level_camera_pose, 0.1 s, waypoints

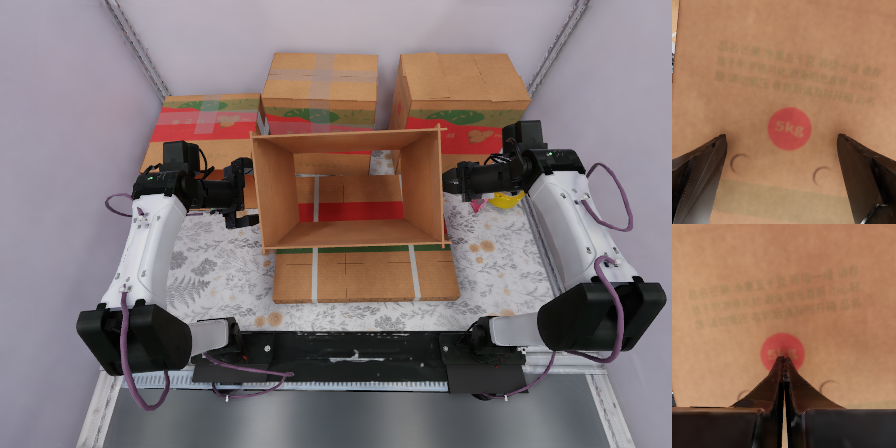R 185 555 404, -77 58 27, 6 49 -87, 0. L -150 562 393, 74 57 35, -6 -46 88, 86. Camera 855, -2 87 49, 100 2 0
R546639351423558527506549413000 L463641348574557535494454588086

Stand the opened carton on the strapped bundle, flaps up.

R546636348420559505507519402000 L469636345582556513497482598087
